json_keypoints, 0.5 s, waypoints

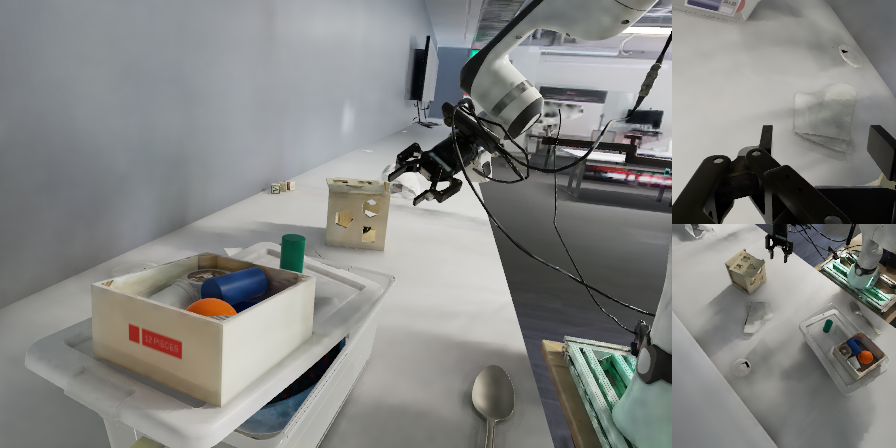R 438 -244 169, 61 63 -48, 79 -40 47, 72. Camera 354 611 341, 24 -93 -29, -96 -27 7
{"arm": {"points": [365.0, -319.5, 226.8, 401.8, -225.7, 147.1, 474.2, -262.4, 190.4]}}

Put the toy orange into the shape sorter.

{"arm": {"points": [437.2, -138.3, 292.1, 424.8, -44.2, 205.4, 512.2, -51.6, 234.0]}}
